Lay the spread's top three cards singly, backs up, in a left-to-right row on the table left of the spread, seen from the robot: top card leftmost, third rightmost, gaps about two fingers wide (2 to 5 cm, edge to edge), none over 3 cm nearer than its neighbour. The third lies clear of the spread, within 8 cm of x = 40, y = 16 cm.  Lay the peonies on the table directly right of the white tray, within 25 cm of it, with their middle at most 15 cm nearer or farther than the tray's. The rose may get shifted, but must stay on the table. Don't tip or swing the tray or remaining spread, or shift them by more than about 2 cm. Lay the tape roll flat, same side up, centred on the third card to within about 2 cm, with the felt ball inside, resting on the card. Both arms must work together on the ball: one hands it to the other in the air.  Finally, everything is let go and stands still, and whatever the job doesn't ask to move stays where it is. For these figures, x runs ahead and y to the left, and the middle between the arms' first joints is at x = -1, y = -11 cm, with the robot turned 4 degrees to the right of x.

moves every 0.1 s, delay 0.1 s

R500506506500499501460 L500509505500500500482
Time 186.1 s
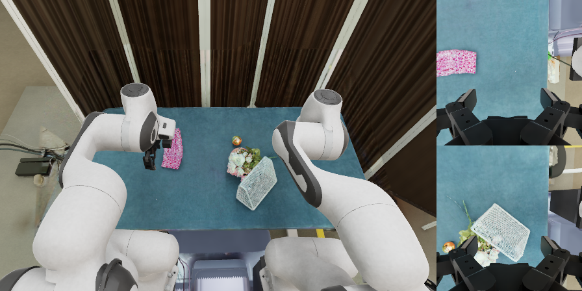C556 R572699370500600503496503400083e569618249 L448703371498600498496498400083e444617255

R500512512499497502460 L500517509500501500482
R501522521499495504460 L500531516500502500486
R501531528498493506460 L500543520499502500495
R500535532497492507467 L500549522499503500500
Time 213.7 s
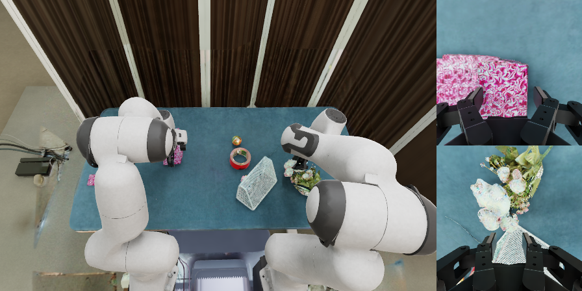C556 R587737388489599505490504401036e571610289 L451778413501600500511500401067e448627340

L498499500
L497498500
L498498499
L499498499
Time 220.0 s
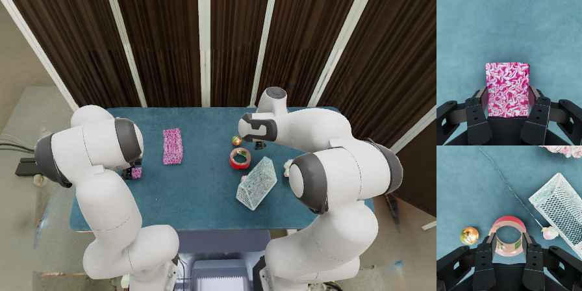C556 R545740416496600505511505401036e566615314 L402774391500600497506497400053e432621329

R460523532496496497500 L476502486504502499500
R463526530495496497500 L481504488504502499500
R473532523495497497500 L489507492503502499500
R482534517496498498500 L494509496503502500500
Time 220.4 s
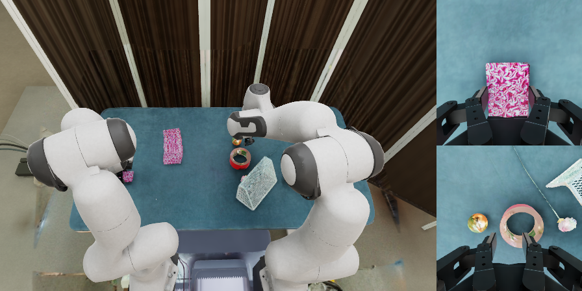C556 R535745422497600503517504402036e564619324 L395774387500600497504497400053e429621328

R490533512496499498500 L498511499503501500500
R493528510497500498500 L500512500503501500500
R493523511 L500512500503501499500
R493517511 L500510500503501499500
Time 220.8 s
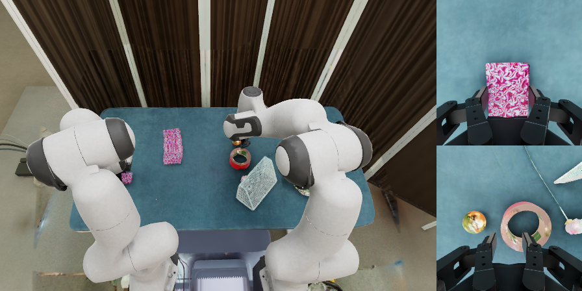C556 R534753423499600500520500402036e563623330 L395776386500600497504497400053e428622329

R493515510500501499500 L500508501503501499500
R494514509 L500506502504501500500
R495514508501501499500 L500505502504501500500
R495515508500500499500 L500504502503501499500
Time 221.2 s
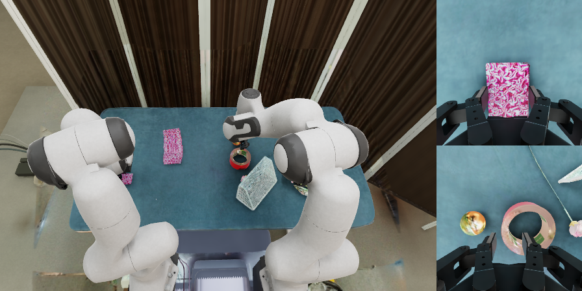C556 R533756424499600500521500402036e563625333 L395777386500600498504498400053e428623330

R495515508 L500504501503501499500
R495513508 L500504500
R495510508 L500503500
R496507508
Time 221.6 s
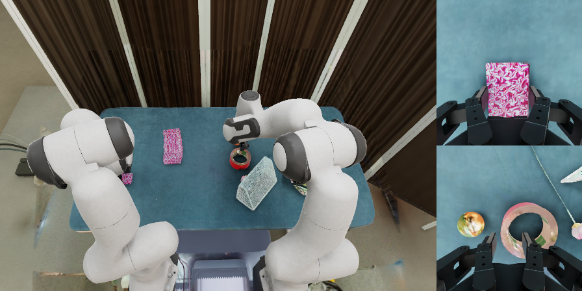C556 R533759423499600499522499402036e563626334 L395778387500600500503500400053e427623331

R496505508
R496505508
R496505508
R496505507
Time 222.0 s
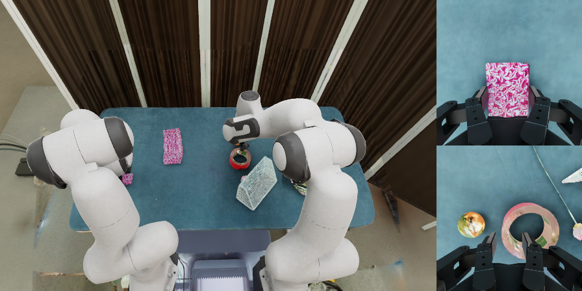C556 R533759424499600499522500402036e563626335 L395778387500600500503500400053e427623331

R497504505
R498503503
hold
hold
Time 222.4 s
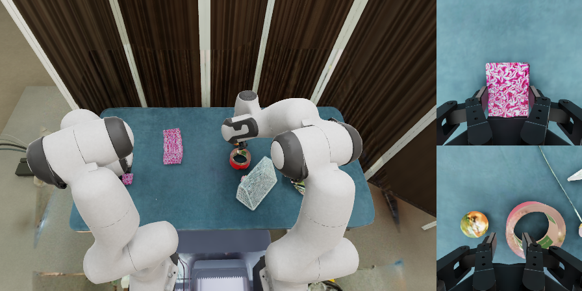C556 R532760426500600499521500402036e562628336 L395778387500600500503500400053e427623331

R501498499
R501498499
R501498498
R500498498
R500498498
R500498498
R500498498
R500498498
R500506498 L500499500500500500514
R499513497 L500499500500500500514
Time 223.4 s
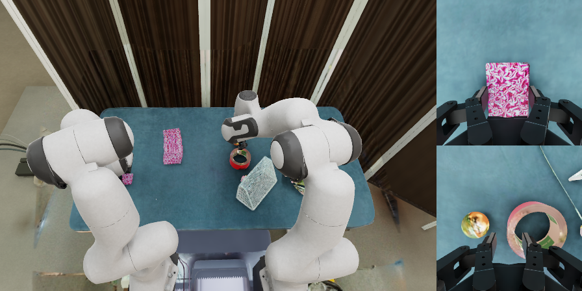C556 R532760426500600500521500402036e562628337 L395778387500600500503500400057e427623331

R499518497 L500495500500500500510
R499522498 L500491500
R499525499 L502482500
R499525500 L504475499
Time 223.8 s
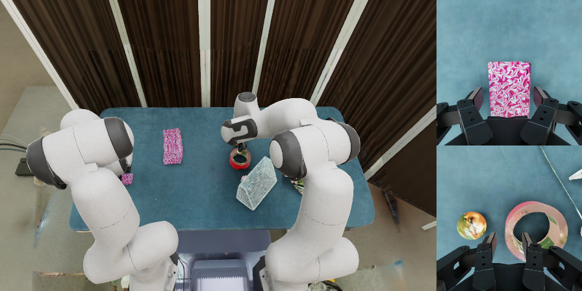C556 R531764425500600499521499402036e562629338 L395776388500600501503501400067e428622329

R500523501 L518478503
R500521502 L531483508498499500500
R500517502 L537490509498498500500
R499513503 L543496511497498500500
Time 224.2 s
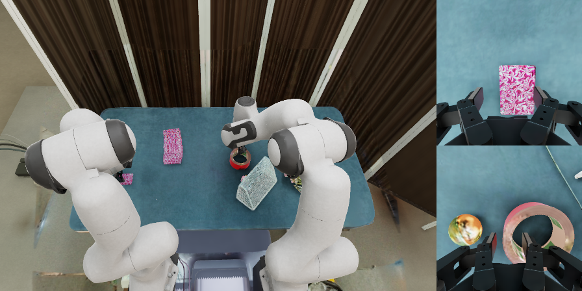C556 R532769425500600498521498402036e561631341 L402770392501600503504503400067e432620327

R499509503 L544500511497498500500
R499507503 L545501513497498501500
R499505504 L532501508497498501500
R499505504 L532501510497498501500
